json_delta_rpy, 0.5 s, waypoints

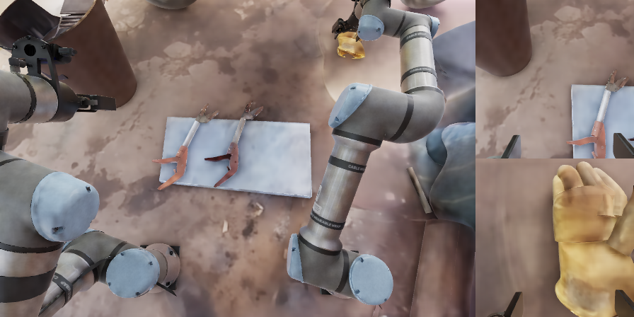R 920 -405 83, 25 -1 -97, -11 -99 -2, 88. L 371 373 419, 48 2 -88, 2 -100 -1, 88. Camera 67 27 920, 34 2 -94, 2 -100 -1

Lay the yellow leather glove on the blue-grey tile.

{"right": {"position": {"x": 2.7, "y": -41.9, "z": -5.1}, "rotation": {"roll": -1.6, "pitch": -0.8, "yaw": 0.5}}}
